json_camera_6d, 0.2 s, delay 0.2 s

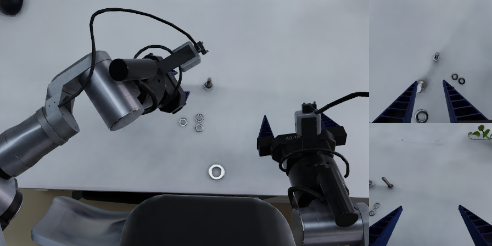R 218 -15 1039, -10 -69 72, 99 -14 1, 103. L -8 -84 1074, 46 -13 88, 52 84 -15, 48. Camera 1137, 0 -18 -98
{"right": {"position": [0.218, -0.015, 1.039], "rotation": [-0.092, -0.715, -0.693, 0.990, -0.137, 0.011], "gripper": 0.103}, "left": {"position": [-0.008, -0.084, 1.074], "rotation": [0.719, -0.531, -0.449, 0.524, 0.838, -0.151], "gripper": 0.048}}

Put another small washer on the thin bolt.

{"right": {"position": [0.218, -0.015, 1.039], "rotation": [-0.092, -0.715, -0.693, 0.990, -0.137, 0.011], "gripper": 0.103}, "left": {"position": [-0.057, -0.070, 1.070], "rotation": [0.672, -0.595, -0.441, 0.600, 0.787, -0.146], "gripper": 0.049}}
